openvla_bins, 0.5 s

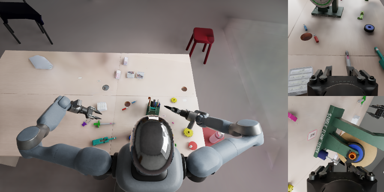R 171 84 1299, -84 -32 44, -39 -20 -90, 27. L -332 155 1272, 67 37 64, 1 86 -50, 37. Camera 1247, 1 -52 -85

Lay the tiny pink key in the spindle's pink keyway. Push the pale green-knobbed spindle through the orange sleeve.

137 134 133 143 148 101 62 92 152 130 126 124 123 89
